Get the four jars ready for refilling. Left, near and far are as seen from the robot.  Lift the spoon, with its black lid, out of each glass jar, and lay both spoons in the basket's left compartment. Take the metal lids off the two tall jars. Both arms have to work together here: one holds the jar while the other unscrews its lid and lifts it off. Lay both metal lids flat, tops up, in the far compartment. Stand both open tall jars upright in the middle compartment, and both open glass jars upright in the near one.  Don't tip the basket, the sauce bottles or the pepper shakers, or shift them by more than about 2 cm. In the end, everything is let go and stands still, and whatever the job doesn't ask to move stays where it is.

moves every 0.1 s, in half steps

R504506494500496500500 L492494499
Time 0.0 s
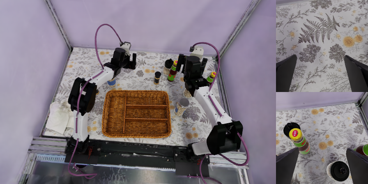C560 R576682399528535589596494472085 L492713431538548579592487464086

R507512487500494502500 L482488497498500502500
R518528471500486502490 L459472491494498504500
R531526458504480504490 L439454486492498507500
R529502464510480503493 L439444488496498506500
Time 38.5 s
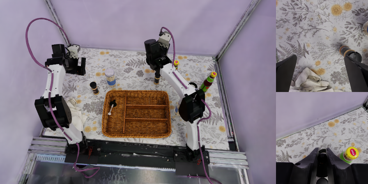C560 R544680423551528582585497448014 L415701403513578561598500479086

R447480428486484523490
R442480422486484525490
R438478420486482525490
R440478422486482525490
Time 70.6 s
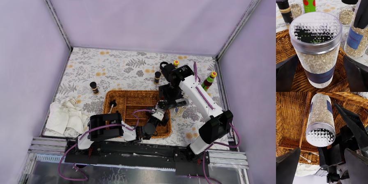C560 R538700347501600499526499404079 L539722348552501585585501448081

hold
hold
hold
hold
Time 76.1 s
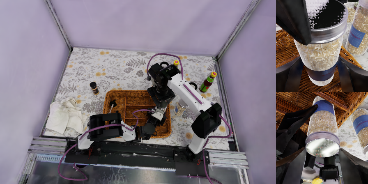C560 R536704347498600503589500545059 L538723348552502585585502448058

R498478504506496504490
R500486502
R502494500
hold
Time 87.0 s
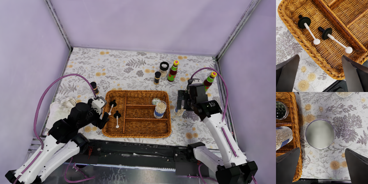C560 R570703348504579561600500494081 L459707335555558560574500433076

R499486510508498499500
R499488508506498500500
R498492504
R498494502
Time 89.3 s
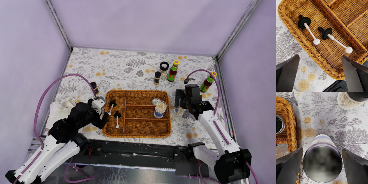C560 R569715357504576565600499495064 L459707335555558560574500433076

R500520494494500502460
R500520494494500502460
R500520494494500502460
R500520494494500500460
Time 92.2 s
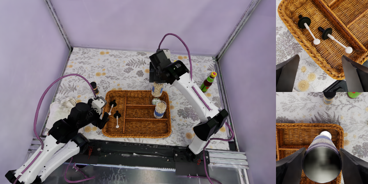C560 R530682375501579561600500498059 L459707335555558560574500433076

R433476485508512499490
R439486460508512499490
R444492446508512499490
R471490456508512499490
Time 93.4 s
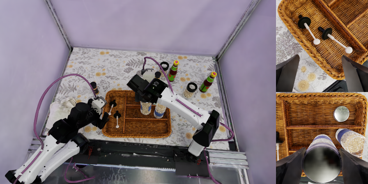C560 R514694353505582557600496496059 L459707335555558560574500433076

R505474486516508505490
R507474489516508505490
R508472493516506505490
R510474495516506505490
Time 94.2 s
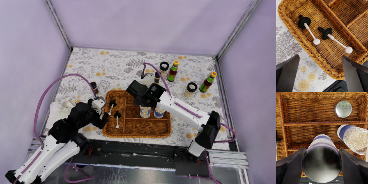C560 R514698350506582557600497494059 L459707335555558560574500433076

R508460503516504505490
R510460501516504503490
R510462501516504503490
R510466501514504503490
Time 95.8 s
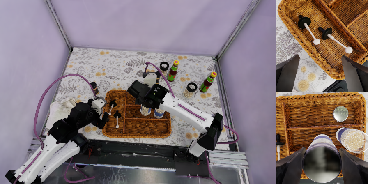C560 R515693351506577563600498492059 L459707335555558560574500433076

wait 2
R500506498
R500512498
R498518500
R498524500
R498530500
R500534498
R498530500
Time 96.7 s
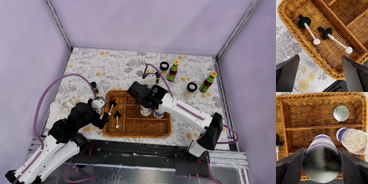C560 R515696351507578563600498492059 L459707335555558560574500433076

R498528500
R498526500
R498528498
R500528498
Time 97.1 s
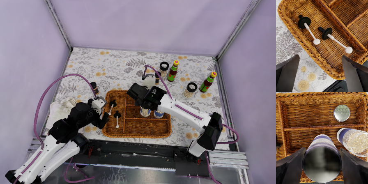C560 R515699351507578562600497492059 L459707335555558560574500433076

R500526498
R500526498
R500524498
R500522498
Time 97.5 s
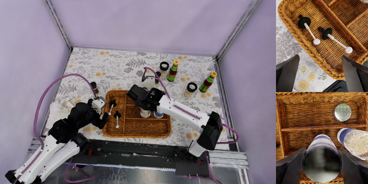C560 R515703351508578562600497492059 L459707335555558560574500433076

R500522498
R500518498
R502518498
R502518498
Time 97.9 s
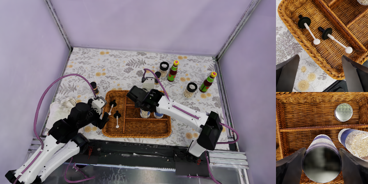C560 R514705351508578562600497492059 L459707335555558560574500433076

R502520496
R502522496
R502520496
R502520498502498506490
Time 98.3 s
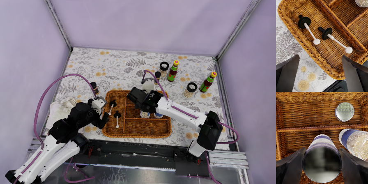C560 R514709351508578562600497492059 L459707335555558560574500433076

R502520496502498506490
R502520496
R500514496502498506490
R500510498502498506490
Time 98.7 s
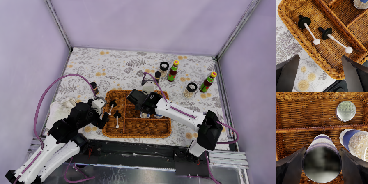C560 R514712351508578562600497492059 L459707335555558560574500433076

R500510498502498506490
R502514496
R504518496
R504520494
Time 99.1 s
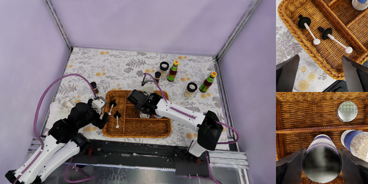C560 R514713351507577563600498492059 L459707335555558560574500433076

R502526496
R502532496
R502536496
R500500500500500500490
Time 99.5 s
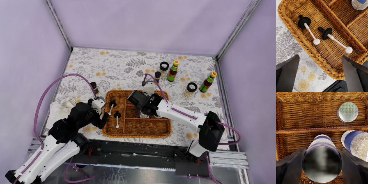C560 R514713351506577564600499492059 L459707335555558560574500433076

hold
hold
hold
hold
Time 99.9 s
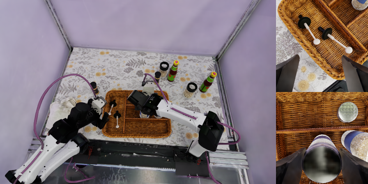C560 R514713351506577564600499492059 L459707335555558560574500433076

hold
R500502500500500500517 L510500503502498498500
R500502500500500502517 L520502505502496498500
R500498498496502502516 L547506513508490493505
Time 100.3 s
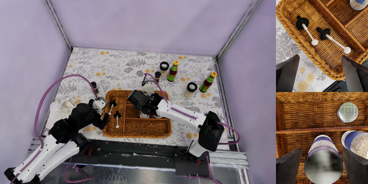C560 R514713351506577564600499492073 L460707335556558560573501432076

R502496496490502501500 L568508523513482487505
R502498494490502501500 L556506530511478487500
R503498488478504500500 L559496536517470483500
R508504479466504499500 L565484541522464478500
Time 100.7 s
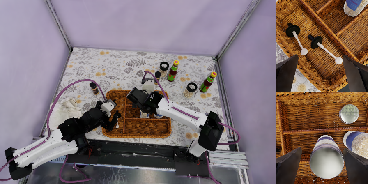C560 R513709352505576564600501491075 L469710335556555562573502432080

R508504477460506499500 L575484537524466476500
R512500475454506501500 L584488528526468474500
R516500467448508500500 L580482530528462470500
R513502465448506500500 L576476528530464468500
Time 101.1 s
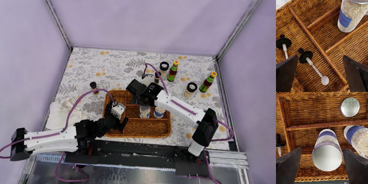C560 R512704353505586552599502487075 L484713336553545572579506438080

R513502461448510502500 L582474520532466468500
R515506457448512502500 L582474520532464466500
R517506457450512502500 L571474515530468468500
R517508461452518502500 L572478519528468468500
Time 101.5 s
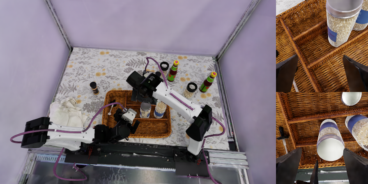C560 R511701351504593537598503482075 L497716335549532581584509446080

R517508461454524501500 L574478523528468466500
R515510463460522501500 L560476522522474470500
R515512465464530503500 L560474526520478470505
R515512465466538503500 L558466530520482468505
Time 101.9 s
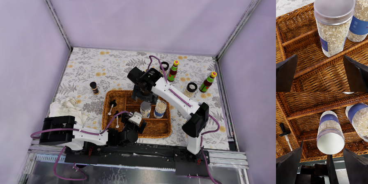C560 R512700350505597526596503471075 L505719337543521588589508455083

R514512471468548504500 L557474538520484472500
R510514475470554506500 L545486541518486479500
R510516477474542504500 L531476536515488481500
R510516477474542504500 L523470538515490481500
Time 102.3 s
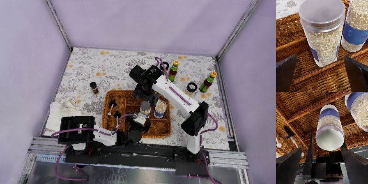C560 R512700349506598518587504452075 L511722341542513590590506457084

R508514477476540504500 L521472535513492483500
R507514479476540504500 L517480535513492487500
R508514479476542506500 L514486531511494491500
R507512481476546506500 L514486529509496491500
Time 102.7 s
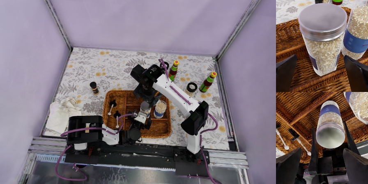C560 R512700349505599514578505437075 L513722344540507591591504459084

R509514481476542506500 L512484525507496491500
R508512479476546506500 L514486521506498494500
R508512477477550508500 L513490519506498496500
R508514475477554508500 L515492519506500496500
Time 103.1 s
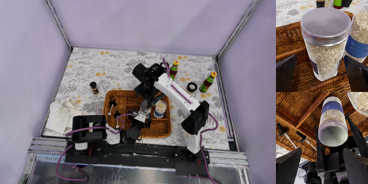C560 R511700350503599510563506423075 L513722346539504592592502461084

R512514473475556510500 L515494519506500496500
R512510473479548510500 L515492517
R512502475483540509500 L515488515
R508494477487526509500 L513488511
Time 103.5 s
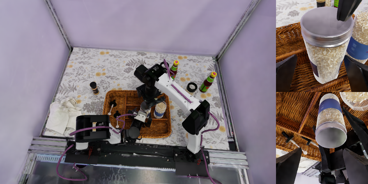C560 R512702349503600504546503411075 L513722347539502592592502461084

R508494477488516507500 L513488511
R508498479488510505500 L511490511
R510502479488506503500 L511492511
R510502479488506503500 L509494509
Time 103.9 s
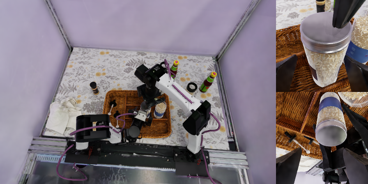C560 R512701349502600504542503409075 L514721348539501592592501461084

R511500481488504503500 L506498504
R507498485492502503500
R505498488
R505500490
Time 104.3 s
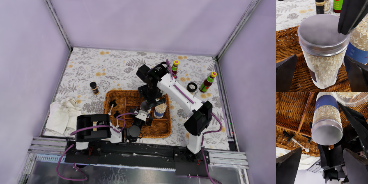C560 R513701347500600500540501408075 L515721348539501592592502461084

R504502494
R502502496
hold
hold
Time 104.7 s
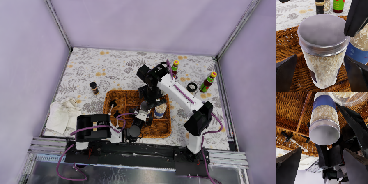C560 R513701346500600499540499408075 L515721348539501592592502461084

hold
R502508500 L504500498
R504512498 L508502493
R506522498 L508502493
R504524502 L504504496
R498524506 L500504498
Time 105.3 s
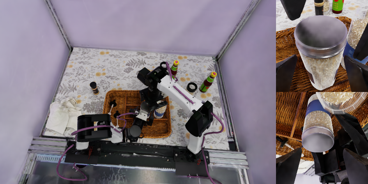C560 R515705344503600496540495408075 L516721349539501592592501461084

R493522511506498504500
R491518515506498504500
R491520515
R493520513
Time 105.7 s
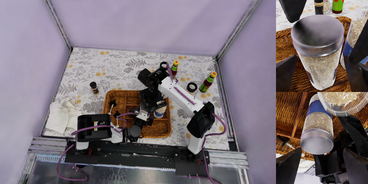C560 R514706345500600499540499408075 L516721349539501592592501461084

R497518508
R498518506500498498460 L498502498500498502460
R498516504500498498460 L500502498500498502460
R500516502498498498460 L500502498500498502460
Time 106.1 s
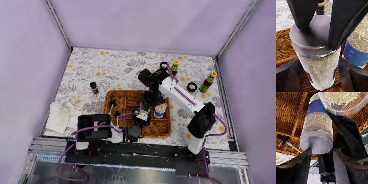C560 R514706344499600498540499409036 L516721349538501592592501462059

R501518508500500496462 L500500496500500500460
R497518510502500498467 L502502496500502500460
R495520518504500498485 L502502496500502500460
R495518518
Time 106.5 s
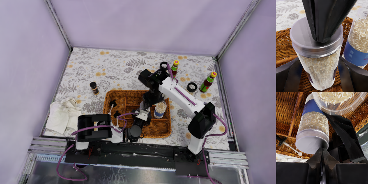C560 R515705343500600496541497409000 L516721349538501593593502462059

R495518518
R495518518
R495518518
R495518518
R495518518504486498500
R495518520506470498500
R495518520506444498500
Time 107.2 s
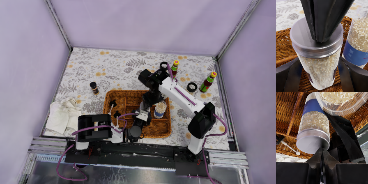C560 R515706343499600497547497412000 L516721348538500593592502462059

R495518520504426498500
R495518520504406498500
R499518518504392496500
R501518516504378496500
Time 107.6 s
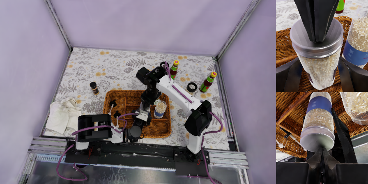C560 R514706344498600498578500438000 L516721348538500593593502462059

R503516514504368496500
R503518512502360496500
R505518510502356494500
R504518506502360494500
